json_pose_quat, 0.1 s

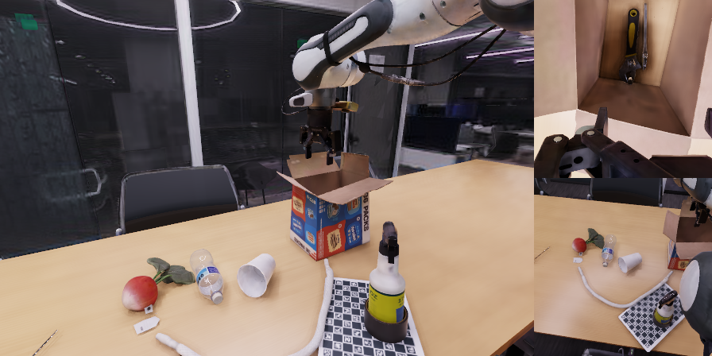R 720 -26 309, 6 -7 -100, -98 -20 -4, 88. Camera 56 434 501, 88 -38 -29, -40 -92 -2
{"arm": {"position": [0.720, -0.026, 0.309], "rotation": [0.008, 0.772, -0.634, 0.045], "gripper": 0.088}}

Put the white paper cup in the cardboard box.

{"arm": {"position": [0.695, 0.018, 0.309], "rotation": [0.015, 0.809, -0.586, 0.047]}}
